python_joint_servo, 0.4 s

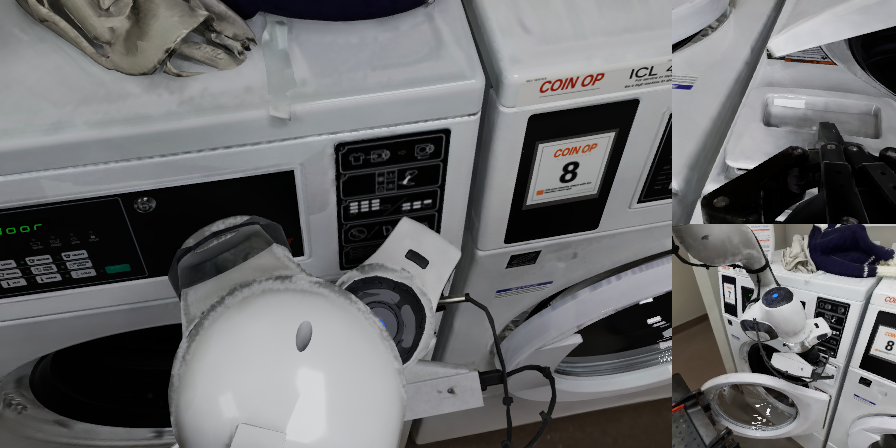R joints -31 25 20 -136 50 190 -75, 551 -186 66, 42 -10 -90, -11 98 -16, 0. Camera 177 -116 925, 49 -2 -87, -4 -100 0
arm.servo_j([-0.540, 0.437, 0.348, -2.372, 0.874, 3.317, -1.317])
arm.gripper.move(0.000)

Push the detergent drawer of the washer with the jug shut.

arm.servo_j([-0.467, 0.461, 0.284, -2.319, 0.880, 3.310, -1.311])
